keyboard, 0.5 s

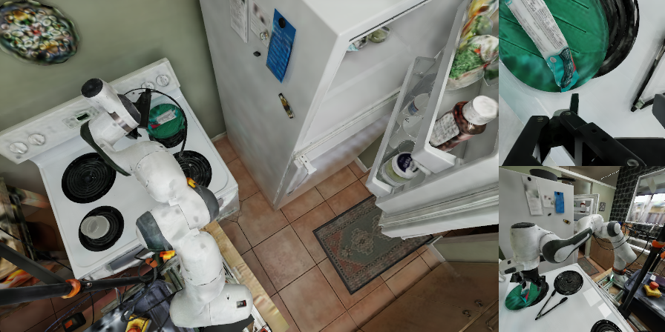R -474 931 522, -1 99 16, -3 16 -99, 76. Camera 1073, 0 94 35, 100 0 0

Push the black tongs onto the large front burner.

> a11 f24 s41 k5 e19 j2 z6
